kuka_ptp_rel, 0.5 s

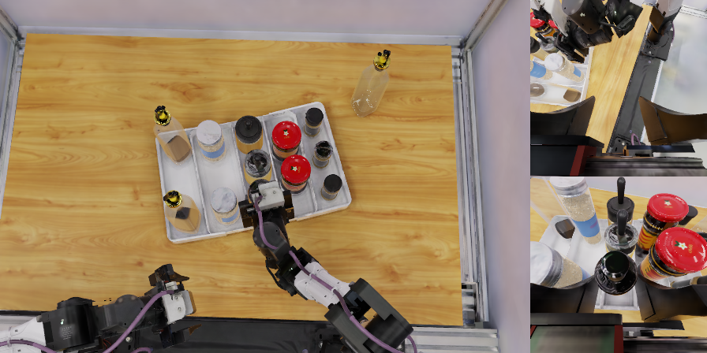R joints 47 91 31 39 29 12, 329 -73 86, 91 25 -32, 27 -96 0, 64. L joints -74 43 46 -35 -3 -1, 76 59 224, 27 -82 -51, -95 -31 0, 90. Camera 17 -92 1465, 25 1 -97, 3 -100 0

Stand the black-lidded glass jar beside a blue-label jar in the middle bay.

R: PTP_REL {A1 -0.19, A2 -0.01, A3 -0.44, A4 0.50, A5 -0.01, A6 -0.51}
R: GRIP(80.5)
L: GRIP(90.4)
